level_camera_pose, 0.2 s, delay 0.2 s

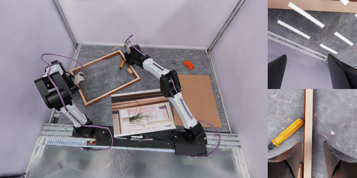R -26 861 723, -41 60 68, 86 0 52, 41. L -443 853 438, 0 100 3, 54 2 -84, 75. Camera 910, 1 88 48, 100 -1 0
R493715431459560568586500552041 L389713360500600503554502416075

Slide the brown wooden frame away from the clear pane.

R492720431460559570587500549040 L389721359500600500553500415075
